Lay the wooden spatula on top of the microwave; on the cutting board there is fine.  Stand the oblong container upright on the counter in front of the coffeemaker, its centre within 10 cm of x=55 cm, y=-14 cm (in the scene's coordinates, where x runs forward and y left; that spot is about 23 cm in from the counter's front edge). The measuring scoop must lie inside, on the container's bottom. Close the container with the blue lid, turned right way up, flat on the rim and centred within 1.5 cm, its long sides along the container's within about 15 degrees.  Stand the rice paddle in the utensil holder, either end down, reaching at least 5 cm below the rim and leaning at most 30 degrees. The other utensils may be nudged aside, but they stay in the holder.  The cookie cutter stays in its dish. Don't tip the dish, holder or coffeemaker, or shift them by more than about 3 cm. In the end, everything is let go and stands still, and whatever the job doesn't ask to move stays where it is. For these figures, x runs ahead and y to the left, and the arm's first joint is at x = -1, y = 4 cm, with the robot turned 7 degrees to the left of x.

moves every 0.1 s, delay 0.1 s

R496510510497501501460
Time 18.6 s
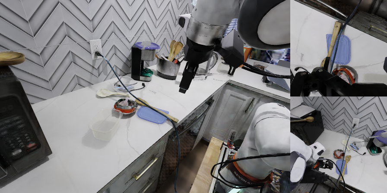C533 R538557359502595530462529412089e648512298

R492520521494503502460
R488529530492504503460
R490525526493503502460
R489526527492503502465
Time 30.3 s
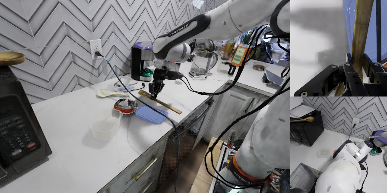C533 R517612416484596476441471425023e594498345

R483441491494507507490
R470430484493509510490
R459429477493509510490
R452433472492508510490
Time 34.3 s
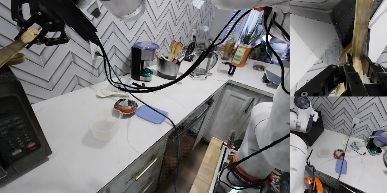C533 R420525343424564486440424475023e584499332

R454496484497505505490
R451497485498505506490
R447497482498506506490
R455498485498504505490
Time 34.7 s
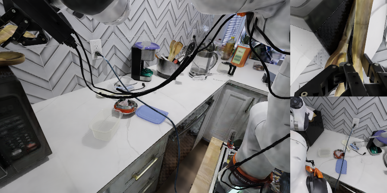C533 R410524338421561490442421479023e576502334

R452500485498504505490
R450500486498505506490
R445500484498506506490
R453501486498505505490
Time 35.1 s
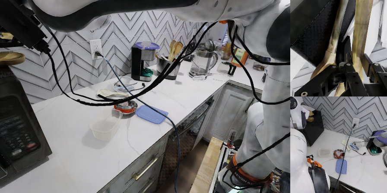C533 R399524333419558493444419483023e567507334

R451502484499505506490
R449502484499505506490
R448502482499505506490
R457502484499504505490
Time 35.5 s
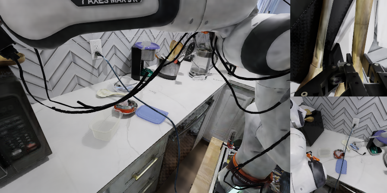C533 R390525330417555496446417487023e558513333

R461507486500503504490
R466509488500503503490
R470510489501502503490
R476508490
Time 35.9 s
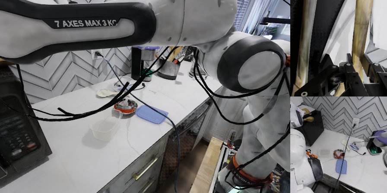C533 R379526326414551498449414490023e548522331

R481510491
R485511492
R488511493
R489512493
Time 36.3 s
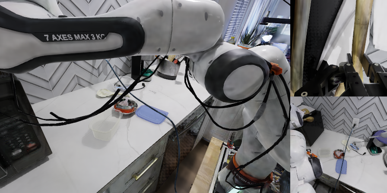C533 R375528326413550499450414490023e544527330

R490512492
R490513492
R490512492
R492509492
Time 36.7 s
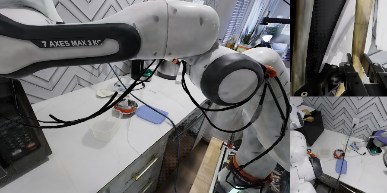C533 R374531326414550499450414490023e542529330

R493506492
R494504492501501500514
R495503491501501500511
R495504491501500500511
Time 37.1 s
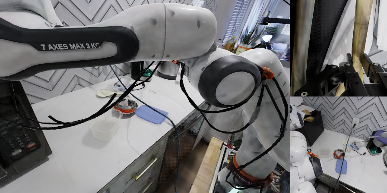C533 R373532326413550499450414490027e542531330

R496505492
R497505496
R498503500
hold
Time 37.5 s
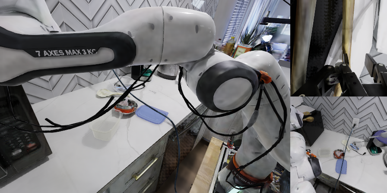C533 R372533323413550499450414489034e540532329

hold
hold
hold
hold
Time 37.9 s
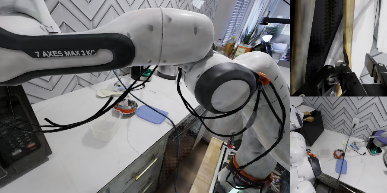C533 R372533324413550500450414489034e541532329

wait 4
R513493499
R525486499
R538479500
R548475501499501498500
R553477503499501497500
R558486509499502494500
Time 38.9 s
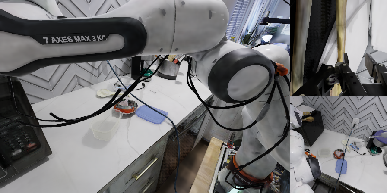C533 R377526324413550500451414490034e546525329

R561496514499502491500
R563505518498503488500
R551508513498502490500
R551509512498502490500
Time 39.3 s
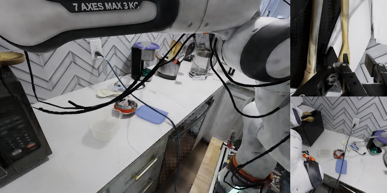C533 R390522328417555502445417492034e558513330

R552511512498502489500
R556512515498502487500
R546508512498501490500
R548507512498501490500
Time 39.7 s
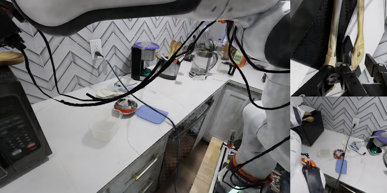C533 R401523332423564503436423496034e567507330

R550508513499500489500
R554510515499501488500
R543507511499500491500
R544509512499500491500
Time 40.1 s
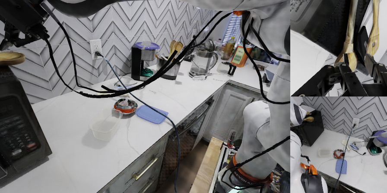C533 R412525337430572504428430500034e574503331

R546513513499500489500
R550517516498500487500
R540513512499499491500
R539516512499499490500
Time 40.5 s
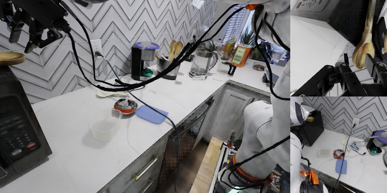C533 R423528342439579505421439504034e580500331

R539522513498500489500
R542527516498500487500
R532520512498499490500
R530524512498500490500
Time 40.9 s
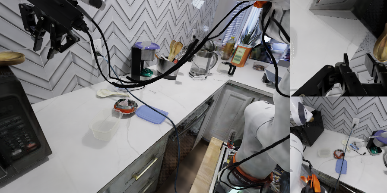C533 R432533347449586505414449507034e584499332

R529529511498500489500
R530536513498500487500
R523527509498500491500
R518530509498500492500
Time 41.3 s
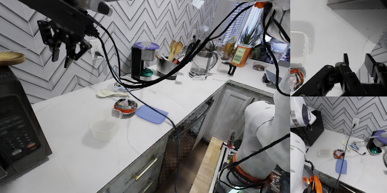C533 R440542351460592505409460511034e584499332

R516535509497500491500
R516542511497500489500
R510533509497500492500
R507535509497500492500
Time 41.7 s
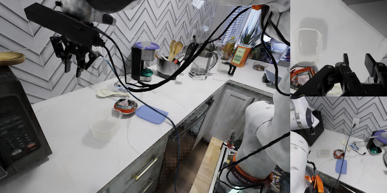C533 R445552354470595504406470514034e583499333

R507537509497500491500
R509543510497501489500
R506533508497500492500
R505534509497500492500
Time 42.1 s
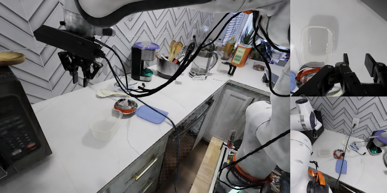C533 R447563358480598503403480516034e579501334

R505536510497501492500
R506540511497501490500
R503531508497501493500
R503532509497501492500
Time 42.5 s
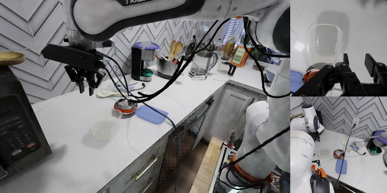C533 R450574361490599502402490519034e575503336

R503534510497501491500
R504536511497502490500
R501530509497501493500
R499527508498501494500
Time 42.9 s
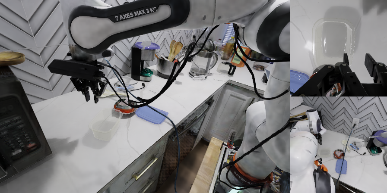C533 R453584364500600500402500521034e570505337

R499522507498501495500
R499519506498501495500
R499516506498501495500
R498514505498501496500
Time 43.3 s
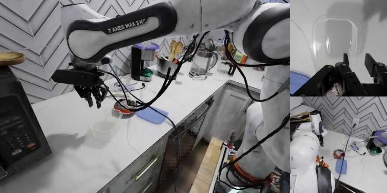C533 R454592366506600499403506522034e566508339

R497512505499501497500
R497510504
R498509504499501498500
R499508503
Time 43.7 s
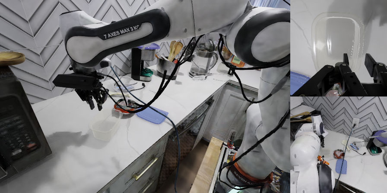C533 R454596367510599498403510523034e563510339

R499508504499501498500
R498506503
R497504502
R496501502
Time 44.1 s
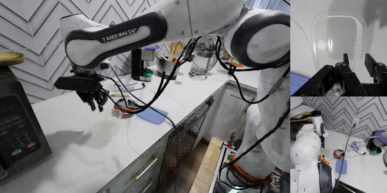C533 R455598368512599497404512523034e562511340

R497500501
R497500501
hold
hold
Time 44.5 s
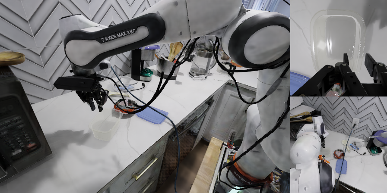C533 R454598368512599497404512524034e561511340

hold
R500500498
hold
hold
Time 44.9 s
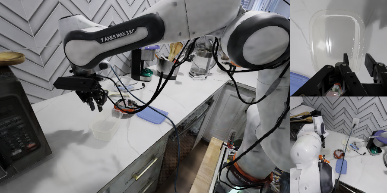C533 R454598368512599497404512524034e561512340

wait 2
R498512501
R495521502
R494526502500501500500
R493528502
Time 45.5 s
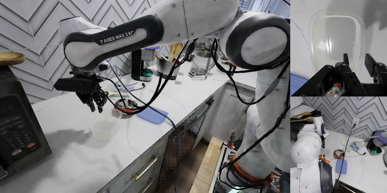C533 R454601368513599497404513524034e560512341

R492526502
R493522502
R494515502
R496512501
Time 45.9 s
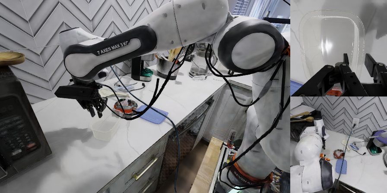C533 R453607368514599496404515524034e557515341

R497511501
R497511501
R498513500
R499514500
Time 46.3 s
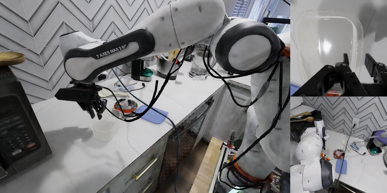C533 R452610369514599496404514524034e556516342

R499512500
R499509500
R499506500
R500504500
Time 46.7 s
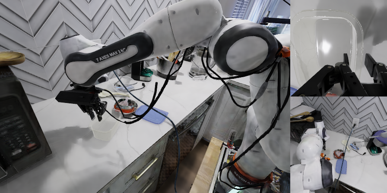C533 R452613369514599496404515524034e556516342

R500503500
R501503500500500502467
R502501499500500501467
R503499499500500501470
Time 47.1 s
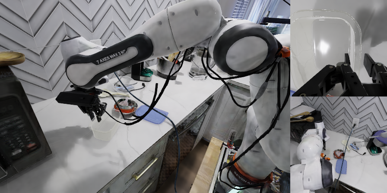C533 R451614369512599496404513525025e556516342

R503497499500500500481
R503496499500500500491
R502498499500500500495
R502500500500500500495
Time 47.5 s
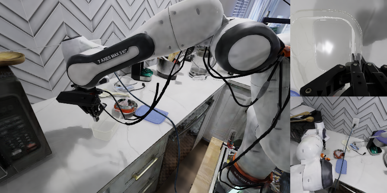C533 R451614369512599496404512525006e556516342

R500500500500500500495
hold
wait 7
R500481500
R501462499
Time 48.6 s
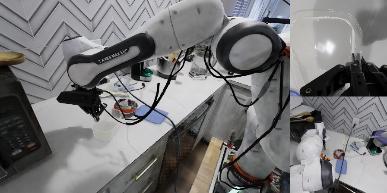C533 R452613369512599496404512525006e557515342

R508446505500498499495
R517438510500497499495
R526448518499494498495
R532461526499492498495
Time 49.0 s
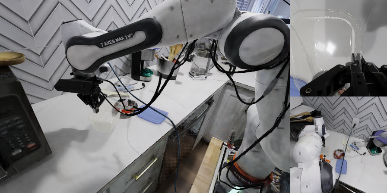C533 R453599370510599497404511525006e561512341

R536473530500490497495
R529486523500492497495
R532493524500492497495
R534495527501491497495
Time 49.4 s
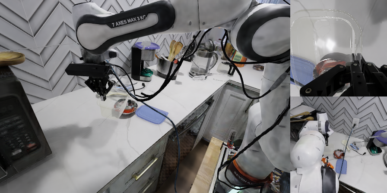C533 R459590377510599496403510520006e567508342

R539494532501490497495
R533495527501492498495
R534495529501492498495
R535496530502492498495
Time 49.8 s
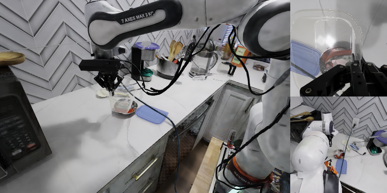C533 R468588386511599496402511514006e572505343

R538497534502491498495
R531499528502492498495
R531499530502492499495
R531500532502492499495
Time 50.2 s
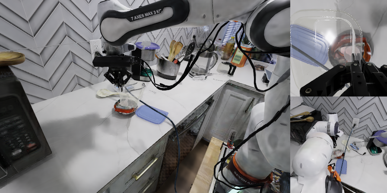C533 R477587394512599496401512510006e576503343

R534500537502492499495
R528500530502493499495
R529500531502493499495
R530501533503492499495
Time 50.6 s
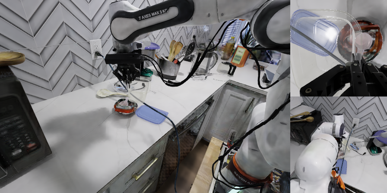C533 R484587402512599496401512506005e579502344

R533501537503491499495
R527501530502492499495
R527502532502492499495
R528503534502492499495
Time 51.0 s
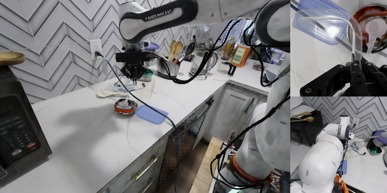C533 R492587412512599497401512501005e582501345

R530504539502492499495
R525503532502493498495
R525504534502493498495
R525506536503492498495
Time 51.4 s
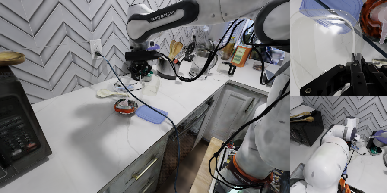C533 R499588421511599497401511498005e584501347

R527508541503491498495
R522507534502492498495
R522509536502493497495
R521511539502492497495
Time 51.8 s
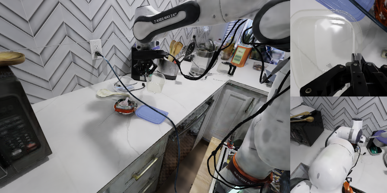C533 R506589430511599499401511493005e585501348

R522514545502492497495
R517512538502493497495
R517512541502493497495
R517511543502492496495
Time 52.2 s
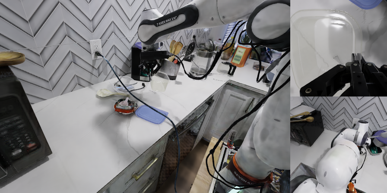C533 R513592439511599499401511490005e585502351

R519511548502491496495
R515509542502492496495
R516511544502493496495
R516511545502492496495
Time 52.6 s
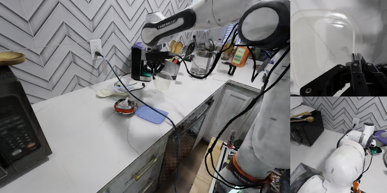C533 R519595449512599500402512486005e583504355

R518513550502492496495
R514510541501493497495
R514515540501493497495
R512518538501493497495
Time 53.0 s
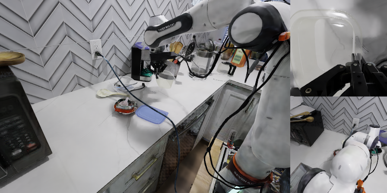C533 R524598458513599501403513482005e581506359

R508517531501494497495
R505520526501495498495
R503522522501495498495
R502522519500496498495
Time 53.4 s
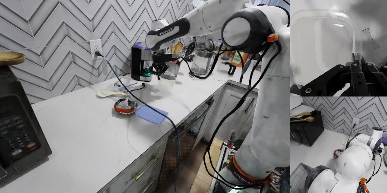C533 R528602464514599502403514480005e580508362

R501516515500496498495
R500515513500496499495
R499512512500496499495
R499512511500497499495
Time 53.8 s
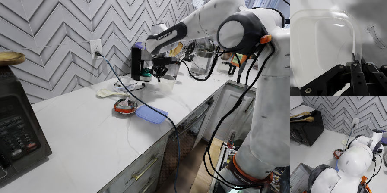C533 R529608467515599502403515479005e578510365

R500513511500497499495
R500513511501497499495
R500513510501497499495
R501513509500496499495
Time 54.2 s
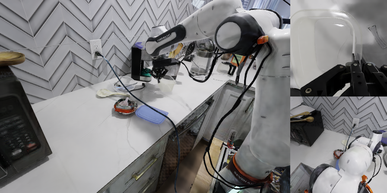C533 R529611468515599502403515479005e578511366

R501511508500497499495
R501508507500497499495
R500506507500497499527
R500504506500496499527
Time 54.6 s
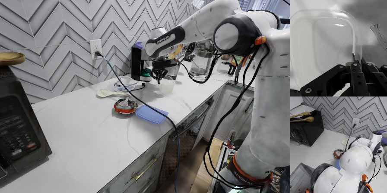C533 R529612468515599502403515479007e577512367

R500504506500496500525
R500504506500496500515
R500504506500497499505
R500503504
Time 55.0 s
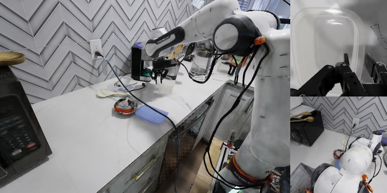C533 R529613469515599503404515477033e577512367

R499502504
R498500503
R498498502
R499498501
